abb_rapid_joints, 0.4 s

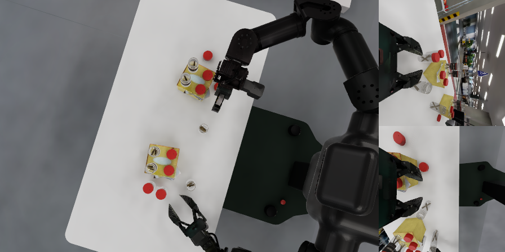R joints -50 -55 60 -97 34 -50 61, 387 -166 93, 2 32 -95, 4 95 32, 57. L joints 24 27 8 -107 17 6 -30, 428 258 67, 80 -49 -36, -52 -85 -1, 53. Camera 441 39 1372, 2 -6 -100, -95 -31 0
T_ROB_R: MoveAbsJ [-49.8,-55.1,60.3,-96.8,33.8,-50.2,60.6], vmax, fine, tool0;
T_ROB_R: g_MoveTo 56.8;
T_ROB_L: MoveAbsJ [24.4,27.0,7.5,-106.6,16.7,6.3,-30.0], vmax, fine, tool0;
T_ROB_L: g_MoveTo 52.7;

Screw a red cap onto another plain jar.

T_ROB_R: MoveAbsJ [-54.2,-52.4,63.7,-90.6,37.5,-58.0,65.6], vmax, fine, tool0;
T_ROB_R: g_MoveTo 55.3;
T_ROB_L: MoveAbsJ [32.2,29.1,9.2,-112.5,16.7,6.1,-31.9], vmax, fine, tool0;
T_ROB_L: g_MoveTo 53.8;
